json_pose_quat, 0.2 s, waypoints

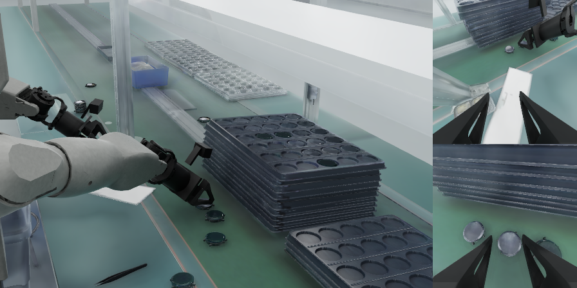R 546 -103 29, 71 22 -67, 24 -97 -6, 55. L 359 97 102, 73 -36 -58, -47 -88 -5, 55. Camera 106 -1238 635, 36 86 -36, 92 -39 0
{"right": {"position": [0.546, -0.103, 0.029], "rotation": [0.076, -0.909, -0.099, -0.398], "gripper": 0.055}, "left": {"position": [0.359, 0.097, 0.102], "rotation": [0.090, 0.860, -0.225, 0.448], "gripper": 0.055}}

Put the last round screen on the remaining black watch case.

{"right": {"position": [0.542, -0.105, 0.059], "rotation": [0.076, -0.909, -0.097, -0.397], "gripper": 0.056}, "left": {"gripper": 0.056}}
